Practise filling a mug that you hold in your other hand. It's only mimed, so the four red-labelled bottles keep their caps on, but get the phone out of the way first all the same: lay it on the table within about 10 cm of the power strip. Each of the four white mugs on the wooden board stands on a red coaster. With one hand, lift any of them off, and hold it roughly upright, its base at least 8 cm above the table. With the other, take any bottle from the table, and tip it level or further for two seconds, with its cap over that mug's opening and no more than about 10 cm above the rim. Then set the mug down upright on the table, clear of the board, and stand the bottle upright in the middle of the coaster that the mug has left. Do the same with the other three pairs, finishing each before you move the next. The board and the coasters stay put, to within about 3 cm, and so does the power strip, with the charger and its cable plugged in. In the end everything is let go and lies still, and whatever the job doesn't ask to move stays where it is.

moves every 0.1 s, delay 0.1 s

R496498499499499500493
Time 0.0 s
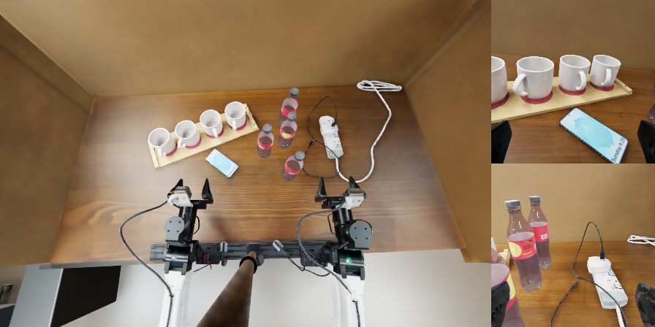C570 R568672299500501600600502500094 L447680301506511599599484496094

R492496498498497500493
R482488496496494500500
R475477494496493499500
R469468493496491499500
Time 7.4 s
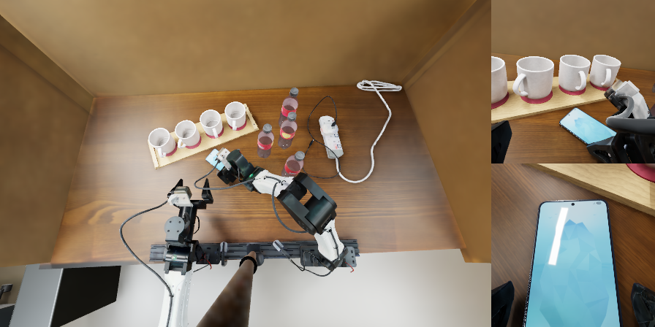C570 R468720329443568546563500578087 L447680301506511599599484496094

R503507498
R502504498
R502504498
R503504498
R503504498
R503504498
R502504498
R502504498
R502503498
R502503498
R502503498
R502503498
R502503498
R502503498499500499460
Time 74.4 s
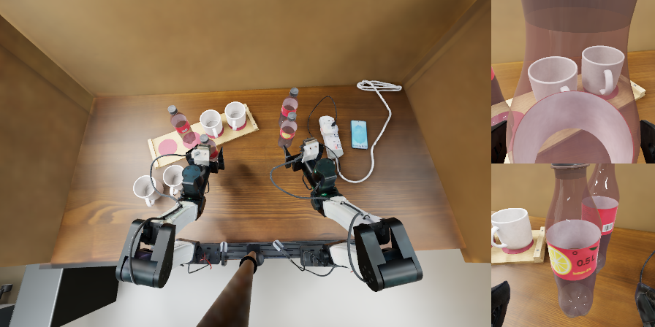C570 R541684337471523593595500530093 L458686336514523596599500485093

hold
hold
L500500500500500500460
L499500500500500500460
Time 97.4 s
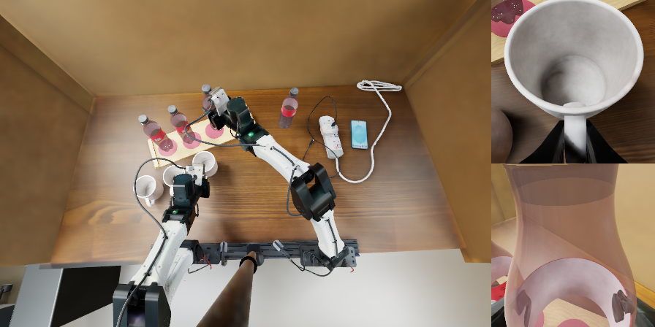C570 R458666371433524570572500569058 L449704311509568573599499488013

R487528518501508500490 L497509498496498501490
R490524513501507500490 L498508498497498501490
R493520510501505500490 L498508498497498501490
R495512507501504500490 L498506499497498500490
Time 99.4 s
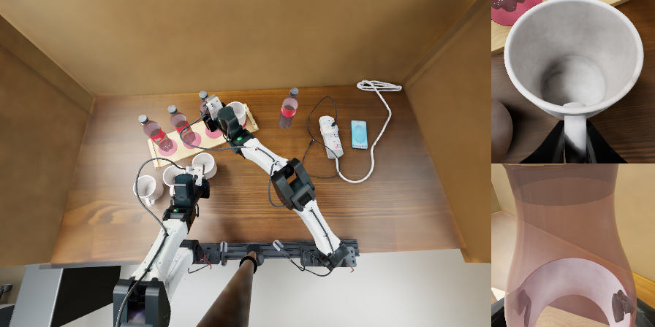C570 R453683378439523576578500563058 L448706310507570571600499491013

R501506499
R500502500
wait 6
L500506499499500500490
L500512497498500500490
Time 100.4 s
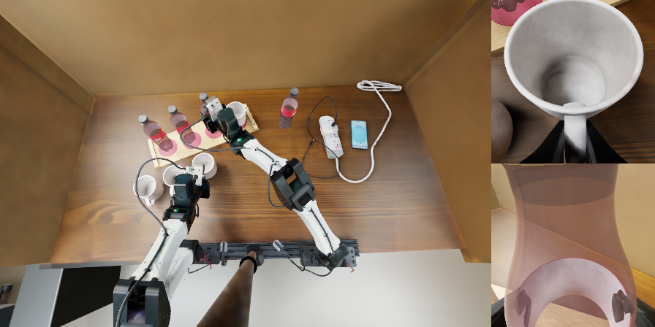C570 R453684378439523576578500563058 L448707310507571570600499491013

R500503500 L500511496498500500532
R500504500 L500509495498500500532
R500504500500501499537 L500510493497500500521
R500504500500501499537 L500511492497500500500
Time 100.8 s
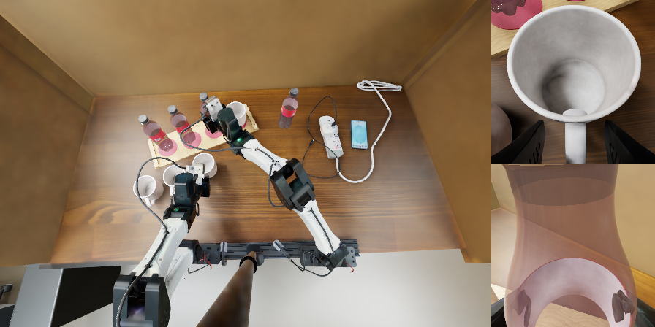C570 R453684378439523576578500563066 L448706312507569572600499491044

R500504500500501499528 L500511492497500500500
L500512491496500501500
R500497500 L500513490496500501500
R500497500 L499512491496500501500
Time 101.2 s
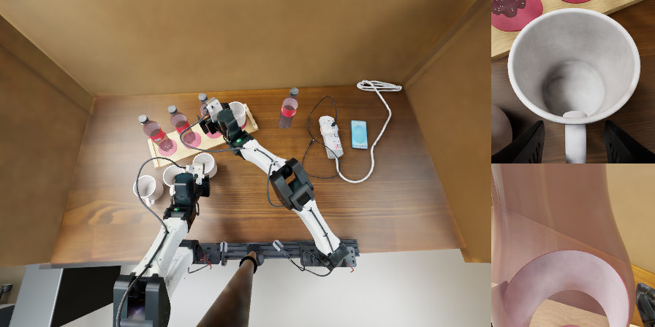C570 R453686378440524576578500562093 L448707311507570572600499491044

R503495496 L498506491497500500500
R506493493 L498498492
R514486485 L499487490
R519468480503500502500 L499479489
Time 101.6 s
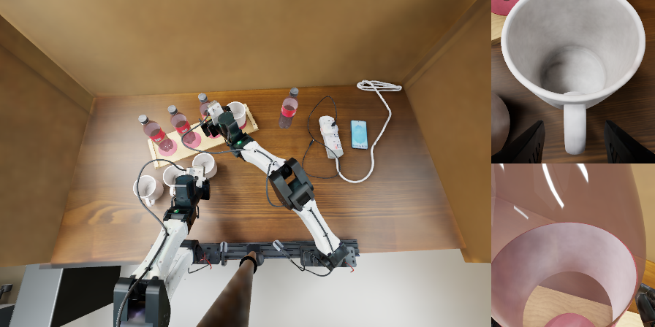C570 R455694375441530575578500562093 L448708307507573568600498491044

R527449478505501504500 L499468493503500500500
R532437479507503506500 L499458498505499500500
R533440483506503505500 L500453503507499500500
R537452487505505504500 L502453513508498500500
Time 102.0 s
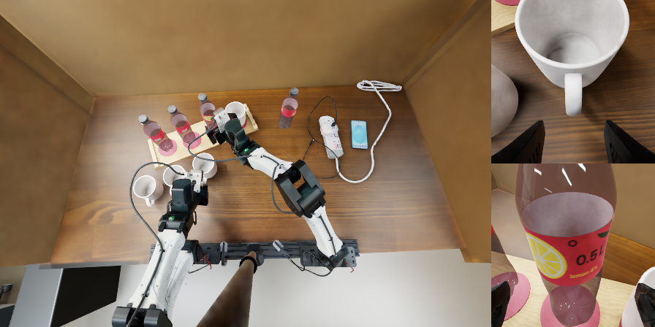C570 R462688366441530575579499562093 L448701302507574567600498491044

R543462491503507503500 L503455520507497500500
R549468495502508502500 L505456524506497500500
R552468500503509503500 L509465529505496500500
R552468503504510503500 L512474534504496500500
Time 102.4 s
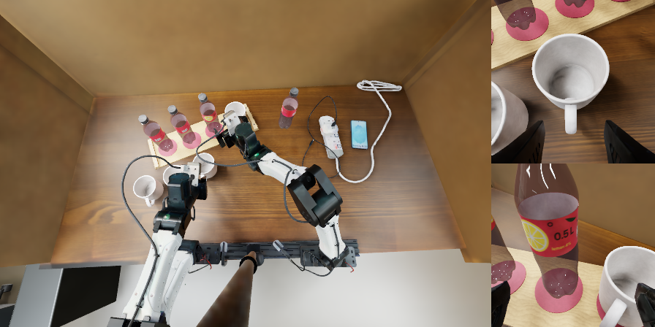C570 R475686362446532578582499557093 L450689308506570571600499492044

R551470503503510503500 L514479538504496500500
R551474504503510503500 L515483539503496500500
R551474504504509504500 L518483539504496500500
R551476504504509504500 L519486539504496500500
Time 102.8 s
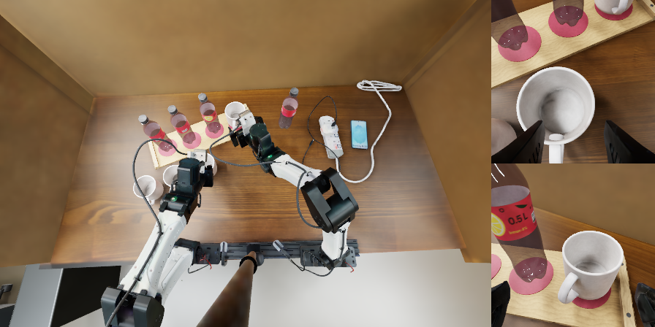C570 R490685362454533583587498549093 L456688319505571570600499494044

R550477502504508504500 L520489538504497500500
R549477501505508504500 L520491538504497500500
R548477499505507504500 L521491538503498500500
R547478498506506504500 L522492539503499500500
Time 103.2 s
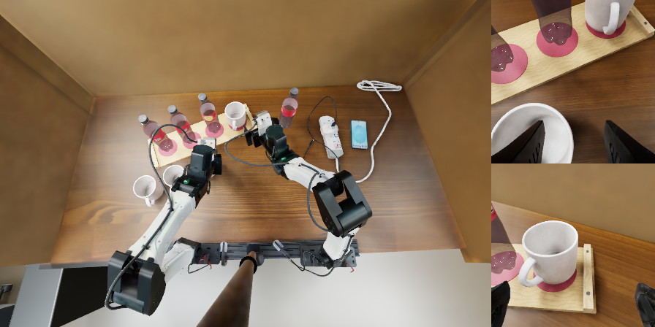C570 R508686362463532587592498539093 L463688331504571571600500494044

R547479497506505504500 L523492540504499500500
R546481496506505504500 L523494539504500500500
R545481495505504504500 L522496539503500500500
R544481495506504503500 L522497539
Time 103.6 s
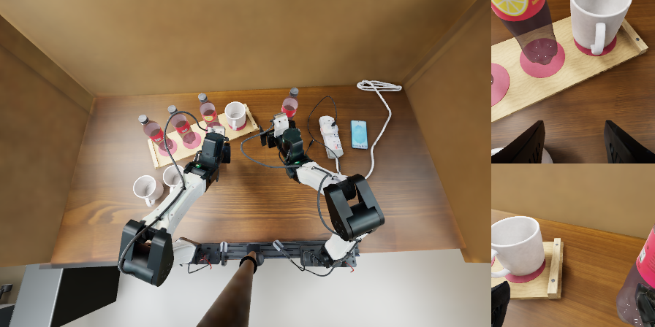C570 R522687361469531590595499532093 L470690341504570571600500494044

R542480495506504503500 L522497539503501500500
R528479496506502502500 L516495528503500500500
R524480499505501502500 L512496525503500500500
R522480501506501502500 L511496524504500500500
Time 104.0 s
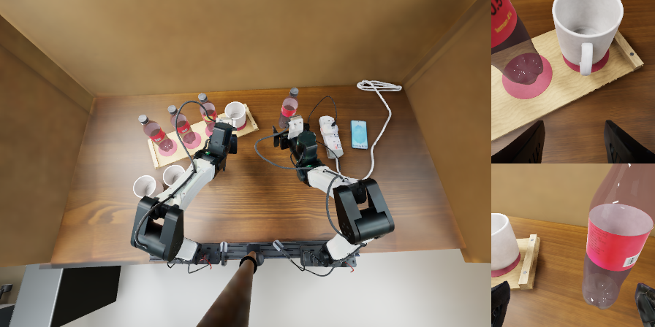C570 R533688360474529592596499527093 L474692350505571571600500493044

R524481501506502502500 L512498525503501500500
R521482501505501502500 L511499521
R517482500505500502500 L510497519
R514480500505500502500 L509496517503501500500
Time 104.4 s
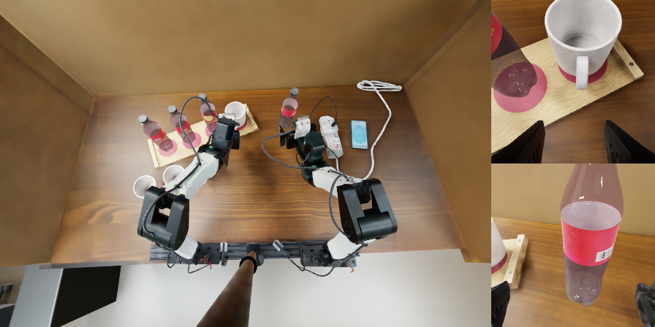C570 R540688361477528593597500524093 L476693355505570571600500493044

R510482502505500502500 L508496515503501500500
R507482505505500501500 L508497514
R506483507505500501500 L507498514
R506485509505500501500 L507498514
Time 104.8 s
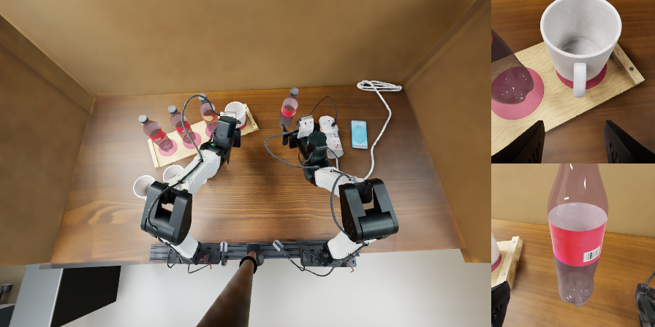C570 R542688361478527594597500523093 L477695358505570571600500493044

R506485510505500501500 L507498513
R505486510504499501500 L506496511
R504484509504499501500 L506494510
R502482508505499502500 L505493509503501500500
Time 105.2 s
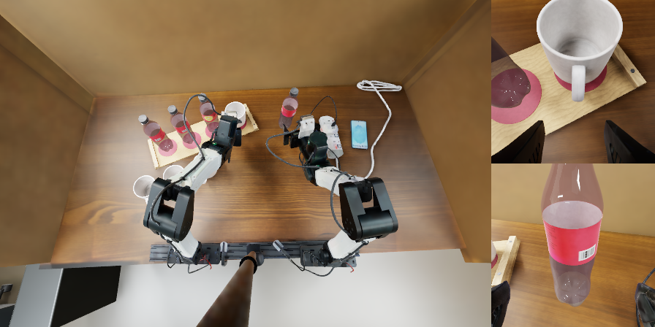C570 R543688362479527594597499522093 L478696358505570571600500493044

R502483508504499502500 L505493509
R502483507504499501500 L505494508
R502483507504499501500 L505494508
R501487505503499501500 L504495506
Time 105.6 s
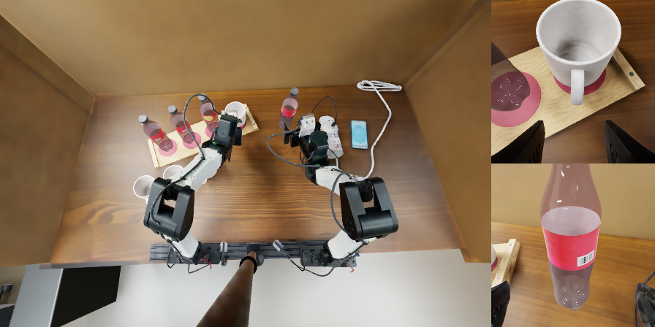C570 R543686363478525594597500523093 L478695360505569572600500493044

R500491503 L503497504
R500494502 L502499502
R500495501
R501497500
